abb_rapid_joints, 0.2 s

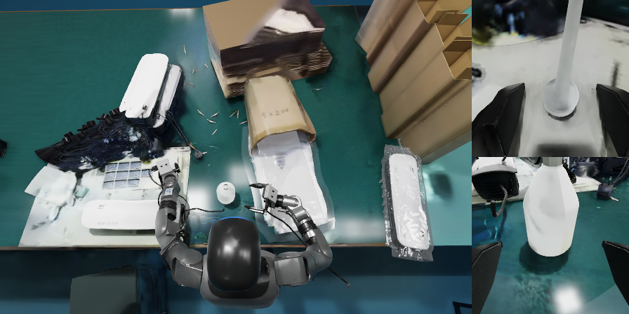R joints -23 -41 26 5 36 -6 53, 261 -45 87, 24 95 -20, 97 -25 -1, 81. L joints -49 44 -30 49 -64 14 21, 420 311 12, 77 31 -56, 37 -93 0, 59. Camera 7 -2 1007, 42 1 -91, -1 -100 -1
T_ROB_R: MoveAbsJ [-22.9,-41.2,25.7,4.7,36.3,-6.0,52.8], vmax, fine, tool0;
T_ROB_R: g_MoveTo 81.2;
T_ROB_L: MoveAbsJ [-49.5,43.9,-29.7,49.2,-64.4,14.2,21.0], vmax, fine, tool0;
T_ROB_L: g_MoveTo 58.6;

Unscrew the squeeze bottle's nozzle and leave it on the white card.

T_ROB_R: MoveAbsJ [-22.9,-41.3,25.6,4.5,36.4,-5.6,52.5], vmax, fine, tool0;
T_ROB_R: g_MoveTo 81.8;
T_ROB_L: MoveAbsJ [-49.9,43.9,-30.1,49.7,-64.4,14.6,20.7], vmax, fine, tool0;
T_ROB_L: g_MoveTo 58.7;
